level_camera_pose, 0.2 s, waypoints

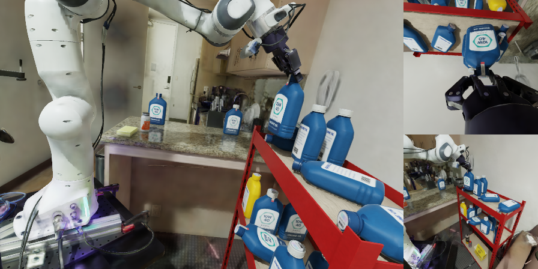R 302 -46 673, 71 71 1, -1 0 100, 37. Camera 342, 4 27 96, 99 -15 0
R575488418571571501499500600037

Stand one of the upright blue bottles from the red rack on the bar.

R566487426570571508488500599000
